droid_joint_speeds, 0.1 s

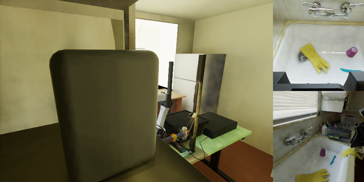R joints 0 72 72 -40 -2 -3, 341 2 417, 76 3 -65, 5 -100 1, 39. Camera 710 864 958, -46 -85 -26, -88 48 0

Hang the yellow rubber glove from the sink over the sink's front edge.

[-0.24, 0.69, 0.00, 0.24, -0.43, -0.85, 0.44]
